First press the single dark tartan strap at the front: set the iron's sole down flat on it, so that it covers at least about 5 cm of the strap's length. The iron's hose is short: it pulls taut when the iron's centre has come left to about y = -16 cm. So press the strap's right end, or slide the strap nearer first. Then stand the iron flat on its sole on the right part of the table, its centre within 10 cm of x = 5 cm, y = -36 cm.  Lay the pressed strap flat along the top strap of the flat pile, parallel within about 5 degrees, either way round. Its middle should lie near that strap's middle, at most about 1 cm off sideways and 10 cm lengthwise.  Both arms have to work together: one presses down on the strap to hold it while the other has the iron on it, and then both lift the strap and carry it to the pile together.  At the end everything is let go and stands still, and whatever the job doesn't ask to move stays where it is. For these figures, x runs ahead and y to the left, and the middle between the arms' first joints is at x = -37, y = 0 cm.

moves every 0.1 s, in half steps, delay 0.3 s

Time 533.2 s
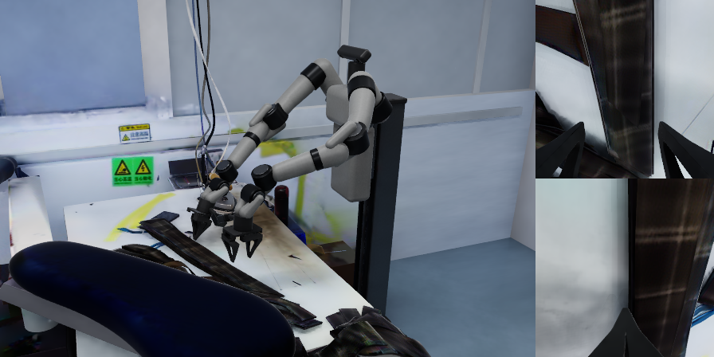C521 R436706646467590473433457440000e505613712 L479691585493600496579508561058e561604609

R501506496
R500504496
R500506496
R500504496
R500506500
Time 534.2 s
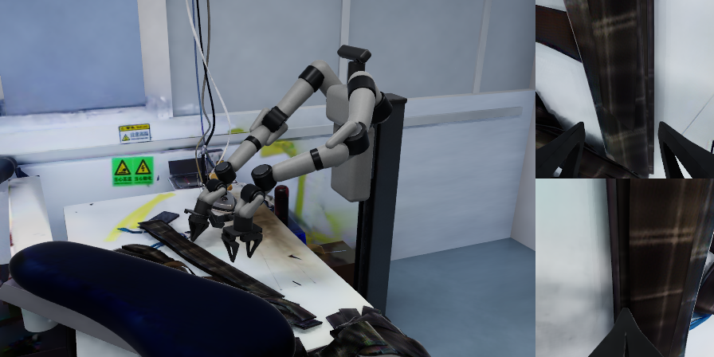C521 R435706642468590472433457439000e506616710 L479691585493600496579508561058e561604609

R500504504
R500504504
R500504504
hold
R509498510 L480512518
R519492518 L461526537500496500500
R510464519499500504500 L449532547
R499428504493500508500 L450534543501498503500
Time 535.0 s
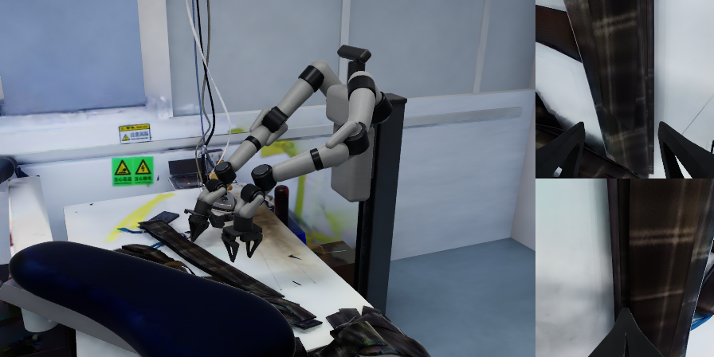C521 R435706642468591472433458439000e505615711 L479691585493600496579508561058e561605610

R480408497491500512540 L463524518
R465414502493500514540 L475514504499494504500
R468436507496502511540 L484510496499496504500
R482464504497502508532 L488502491
R487472495498500506519 L488498493
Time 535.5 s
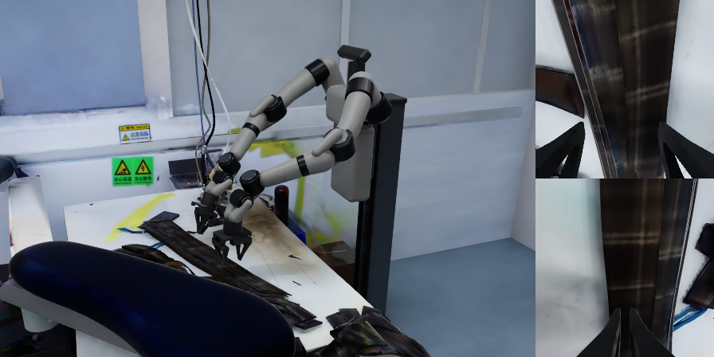C521 R440697644469590469433456440017e504605715 L471700595495600497578506562058e552611616

R486470493496498505509 L486496491
R484468490496498505500 L486498491
R481468493496500505500 L488498491
R488476491 L488496491
R488478491 L488494491
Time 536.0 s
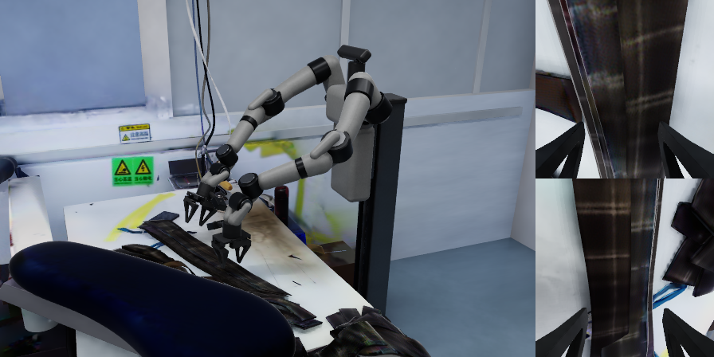C521 R436691646465588469434453441059e503601718 L471702595495600497577506563058e551613617

R488476491 L489494490
R488476491496500505500 L488494491
R491476490496498505500 L488496491
R490478492 L488494491
R493480491 L488494491
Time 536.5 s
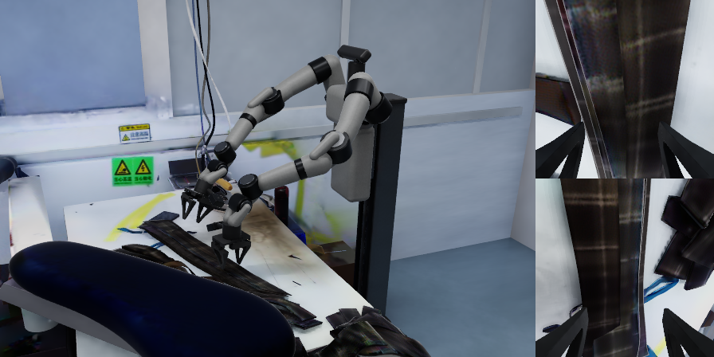C521 R434688646464588468435452441059e502599718 L471703595495600497577506563058e551613617

R495484490 L489492490
R495486490 L489492490
R495486490 L489492490
R497486490 L489492490
R497488490 L494494493
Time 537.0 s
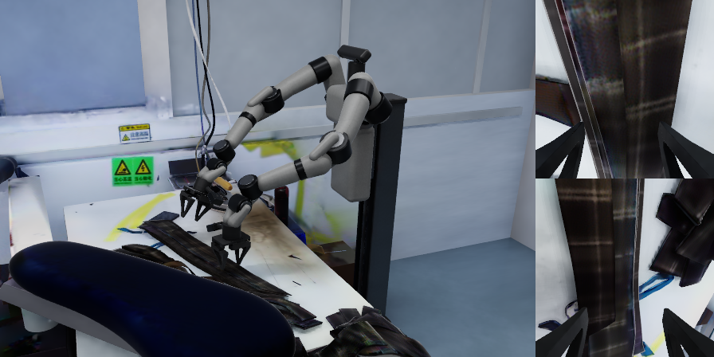C521 R433687646463587468435451441059e502598718 L471704595495600497577506563058e550614618

R498490493 L497498497
R500494494 L496498499
R500496496
hold
hold
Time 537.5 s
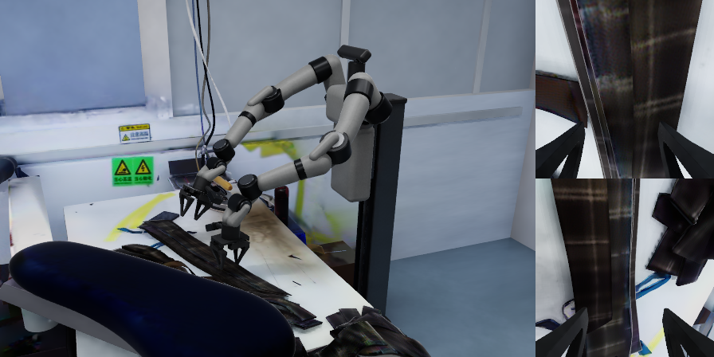C521 R432685646463587467436451441059e502598718 L469703594493600496577508564058e550614618

hold
L492498516496498505533
L481496535490496509533
L487498536494498504520
L492508544497502503500
L494510538495500502500
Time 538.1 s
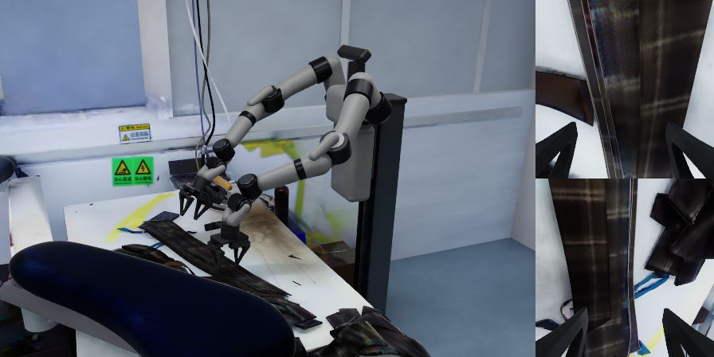C521 R432685646463587467436450442059e502598718 L468702594490599493575512565078e550614618

L496510539495500502500
L502510530
L500510530497502501500
L501512526
L502514530498502499500
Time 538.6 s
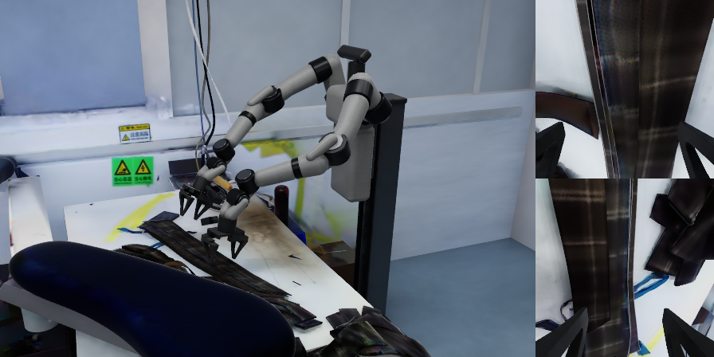C521 R432685646463587467436450441059e502598718 L463701600485598487573520565089e550615619

L502512529
L501510526498502499500
L502510522
L504510525498502499500
L504510525
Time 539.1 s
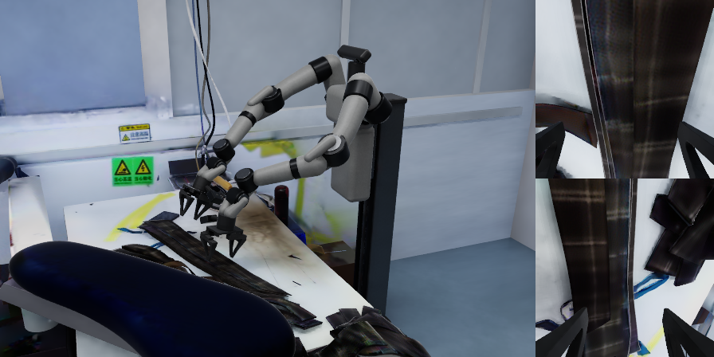C521 R432685646463587467436450442059e502598718 L462701603482597485572523565089e549617620

L505510521
L506510517
L508510512
L509510510
L505506508
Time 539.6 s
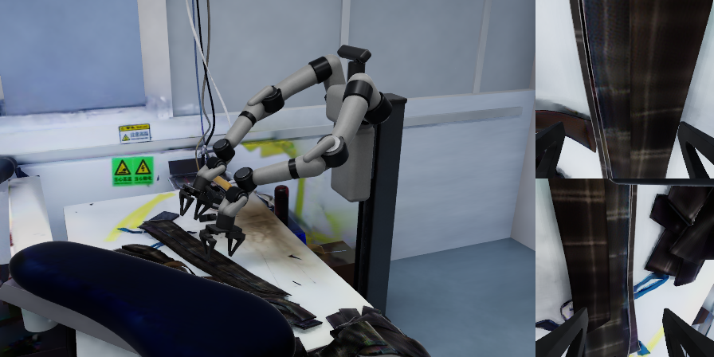C521 R432685646463587467436450442059e502598718 L461701606481597484571525566089e548617620

L502502507
L500502504
L502500501
hold
hold
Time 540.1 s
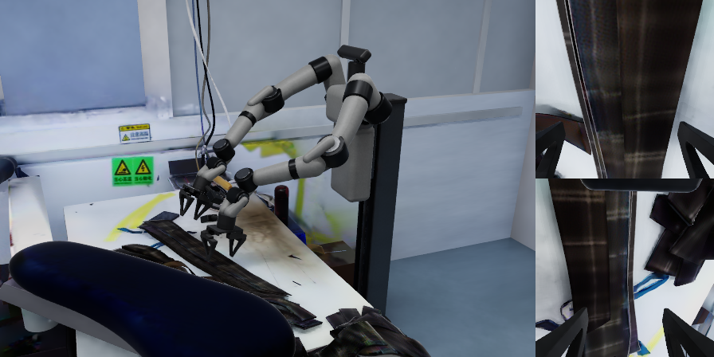C521 R432685646463587467436450442059e502598718 L462702607482597484572524565089e548618620

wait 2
L501510503
L505520504
L504524501
L502524501
L498516493
L495510490
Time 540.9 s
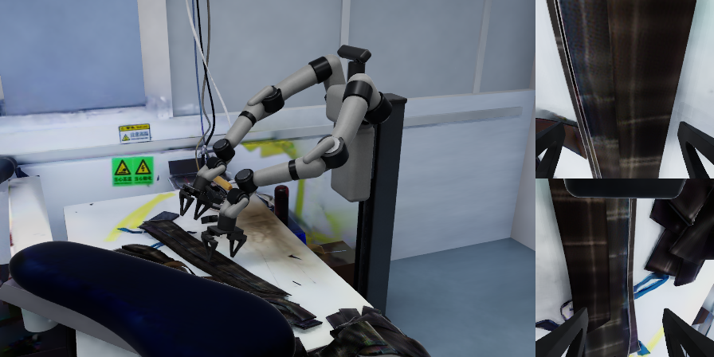C521 R432685646463587467436450442059e502598718 L462704608482597484573524565089e548618621

L488502485
L485500482
L485494484
L485492484
L487492484
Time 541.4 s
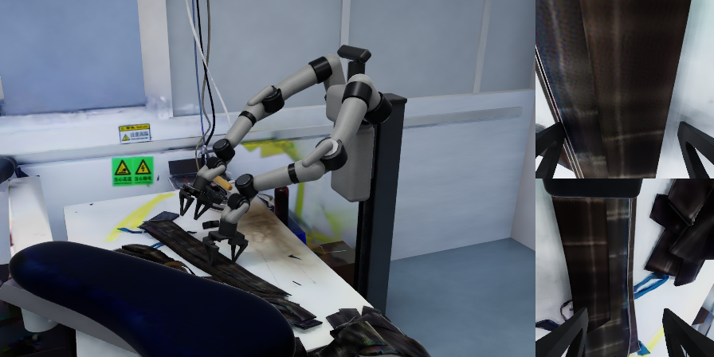C521 R432685646463587467436450442059e502598718 L463708609484597484573523564089e548620622

L488492485
L488492485
L485492484
L485492482
L487492484
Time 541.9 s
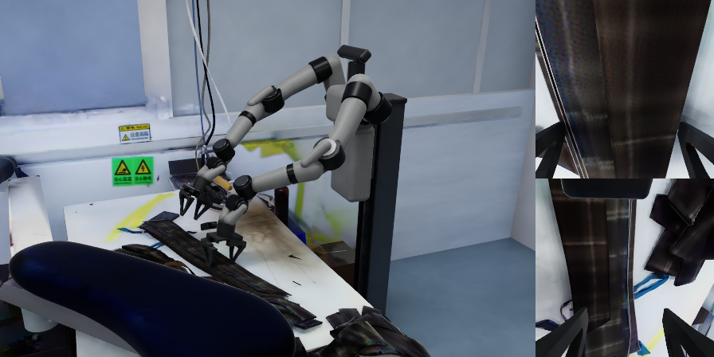C521 R432685646463587467436450442059e502598718 L461709608484597485573523564090e546621623

L490494486
L490494486
L492492488
L492492488
L493492489
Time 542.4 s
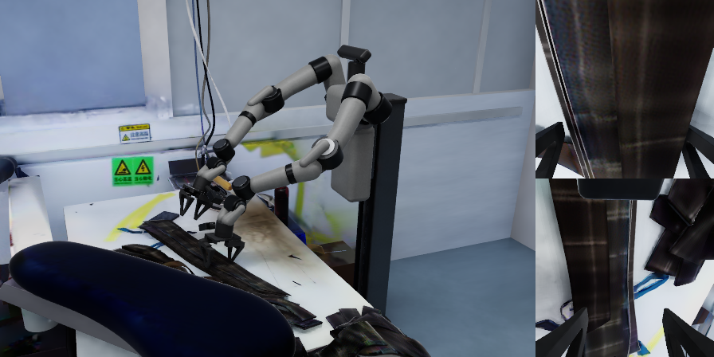C521 R432685646463587467436450442059e502598718 L460709607484597485573522564090e545621624

L493492489
L496494492
L498498493
L500498496
L500500496
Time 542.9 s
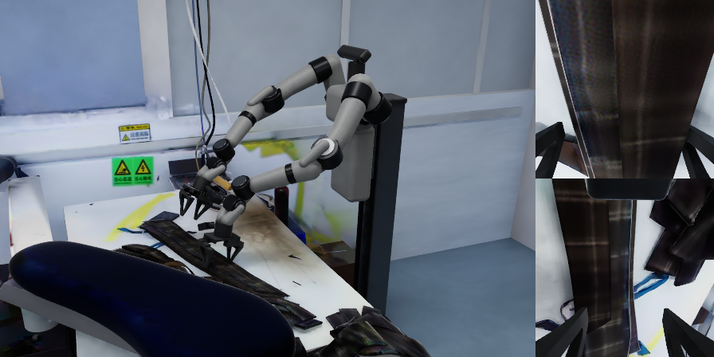C521 R432685646463587467436450442059e502598718 L459708606483597485573523565090e545621625

hold
hold
hold
hold
L498502499503500497500
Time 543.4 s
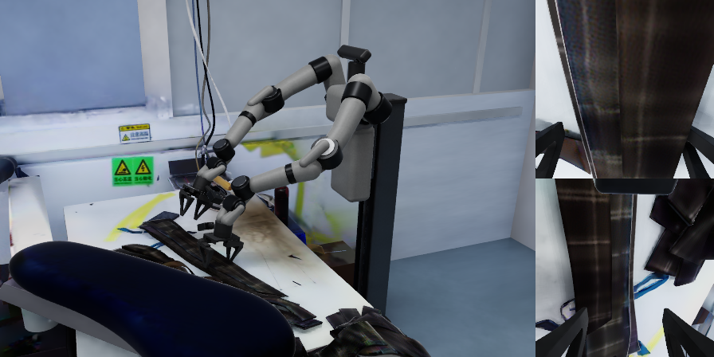C521 R432685646463587467436450442059e502598718 L459708605483597484572523565090e544620625

L496504499510500491500
L494506498511500487500
L492502499511500487500
L490504503510502489500
L492504505510502489500
L494504504507500492500
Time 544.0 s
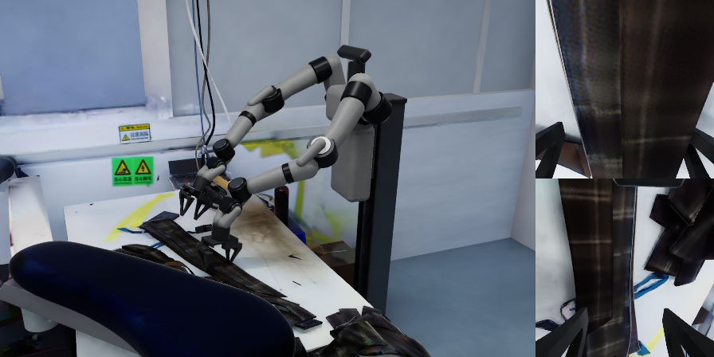C521 R432685646463587467436450442059e502598718 L459709603489599489573515566090e541620628

L495502509506500496500
L497502509
L502502507
L506500507
L510498508
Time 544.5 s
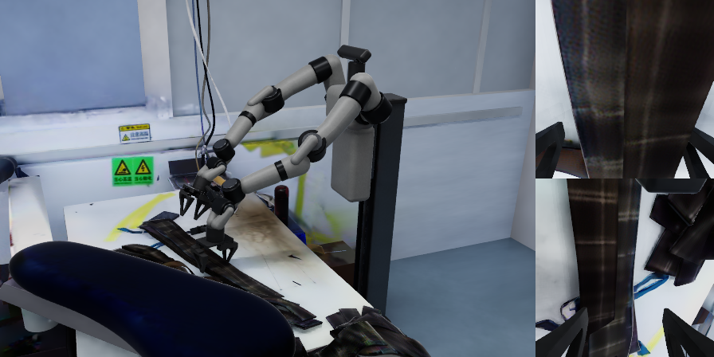C521 R432685646463587467436450442059e502598718 L457709603494600495574508567090e534618635

L513486505
L508472503
L506464500
L509464499496502500500
L512478502497502501487
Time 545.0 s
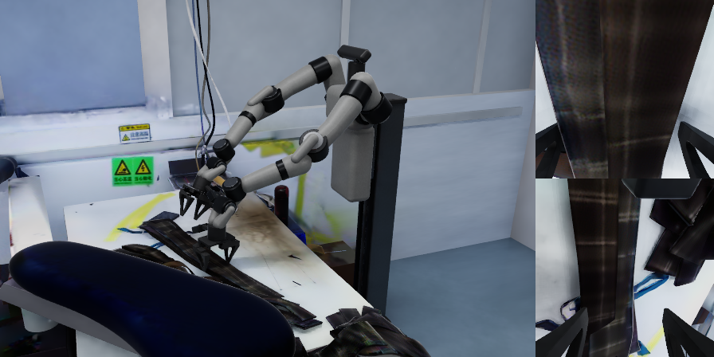C521 R432685646463587467436450442059e502598718 L458707606495600497574506567090e536617632

L512492502499502502487
L516502504500504500493
L517502506
L512504507
L509506505
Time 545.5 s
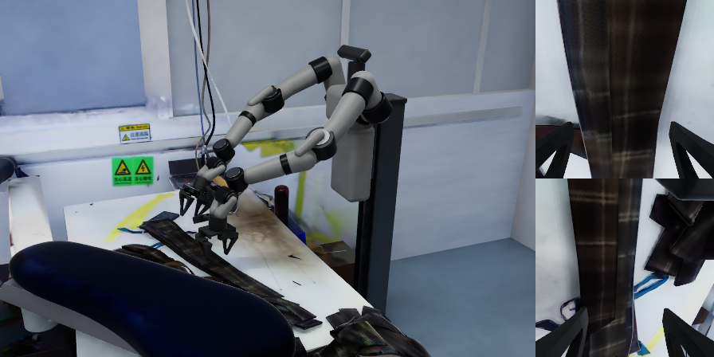C521 R432685646463587467436450442059e502598718 L459701606492600496574508566076e541614626

L509508505
L509508505
L509508505
L509508505
L505504504
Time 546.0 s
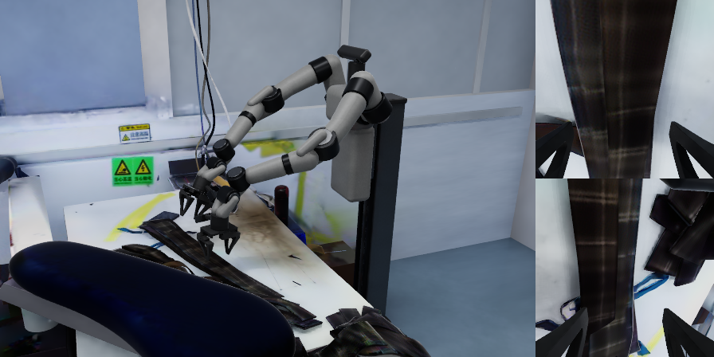C521 R432685646463587467436450442059e502598718 L460701606492600496575508566076e542613625

hold
hold
hold
hold
L499506502500502500478
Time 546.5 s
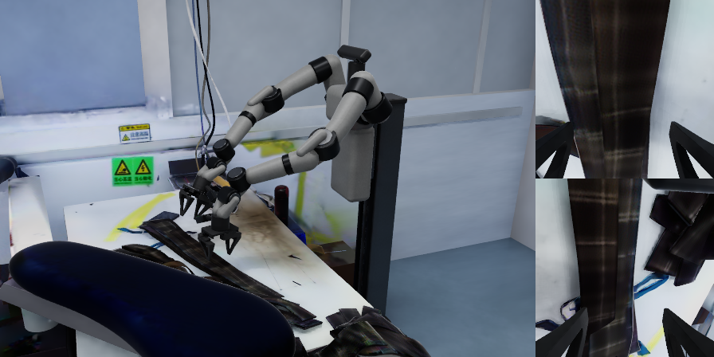C521 R432685646463587467436450442059e502598718 L461702607493600496575508565076e542613625

L501510503499506502478
L502510501499504502488
L502512501
L500510500
L497508501
L498508499
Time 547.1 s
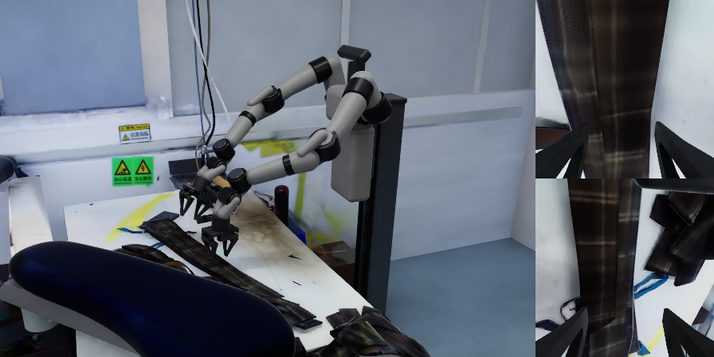C521 R432685646463587467436450442059e502598718 L461703607492600496576509564052e543614624

L498508495
L498508495
L498506495
L495502496
L493498495
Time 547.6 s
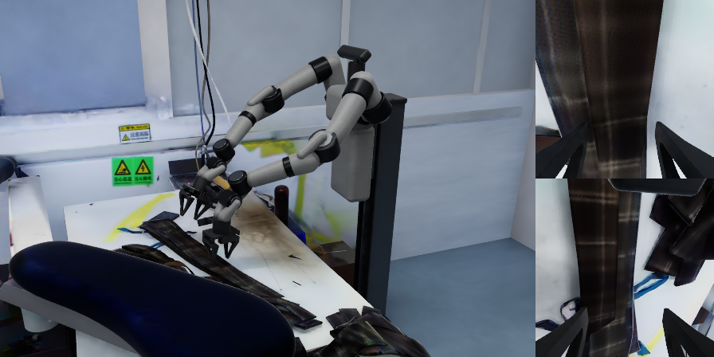C521 R432685646463587467436450442059e502598718 L461705608493600496577508564053e543615625

L493496495
L493496495
L494496493
L495496496
L497498497
